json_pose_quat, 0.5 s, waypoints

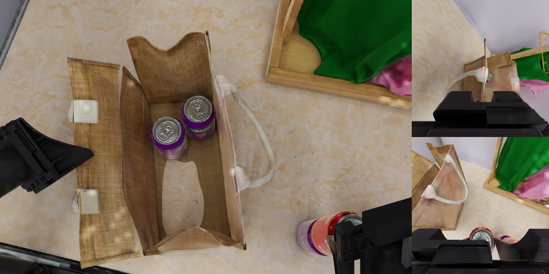R 199 -206 224, 61 33 -72, 47 -88 0, 63. L 231 213 208, 75 -39 -54, 24 -60 76, 9. Camera 147 -3 762, 27 6 -96, 22 -98 0
{"right": {"position": [0.199, -0.206, 0.224], "rotation": [0.091, -0.901, -0.226, -0.360], "gripper": 0.063}, "left": {"position": [0.231, 0.213, 0.208], "rotation": [0.347, 0.830, 0.282, 0.334], "gripper": 0.009}}

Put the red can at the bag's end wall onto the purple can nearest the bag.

{"right": {"position": [0.195, -0.208, 0.223], "gripper": 0.074}, "left": {"position": [0.231, 0.214, 0.208], "rotation": [0.343, 0.830, 0.282, 0.338], "gripper": 0.044}}
